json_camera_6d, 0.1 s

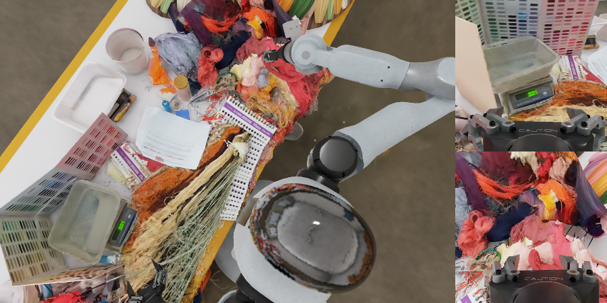R 162 -361 1118, -21 -29 93, 94 -33 11, 66. L -288 389 1000, -55 -46 70, 73 -66 14, 101. Camera 1265, 0 -23 -97
{"right": {"position": [0.162, -0.361, 1.118], "rotation": [-0.273, -0.901, -0.338, 0.939, -0.325, 0.109], "gripper": 0.066}, "left": {"position": [-0.288, 0.389, 1.000], "rotation": [-0.404, -0.591, -0.698, 0.734, -0.665, 0.138], "gripper": 0.101}}

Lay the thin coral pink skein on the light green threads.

{"right": {"position": [0.161, -0.362, 1.118], "rotation": [-0.276, -0.900, -0.338, 0.938, -0.328, 0.109], "gripper": 0.065}, "left": {"position": [-0.288, 0.389, 1.000], "rotation": [-0.404, -0.591, -0.698, 0.734, -0.665, 0.138], "gripper": 0.101}}
